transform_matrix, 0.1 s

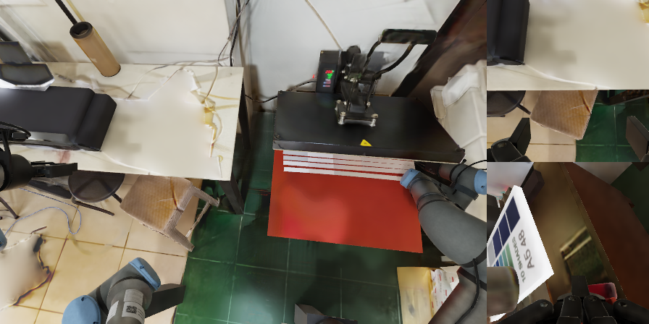R 749 -695 75, 62 44 -65, -31 -63 -71, 1. L 373 428 575, 46 -1 -89, 4 -100 3, 87. Camera 195 -122 1183, 36 12 -92, 14 -99 -7
right matrix: 0.722 -0.312 0.618 0.749 -0.645 -0.627 0.437 -0.695 0.251 -0.714 -0.653 0.075; gripper: 0.001
left matrix: 0.889 0.036 0.457 0.373 0.044 -0.999 -0.008 0.428 0.456 0.027 -0.889 0.575; gripper: 0.087

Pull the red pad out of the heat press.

right matrix: 0.721 -0.314 0.618 0.739 -0.646 -0.626 0.436 -0.696 0.250 -0.714 -0.654 0.075
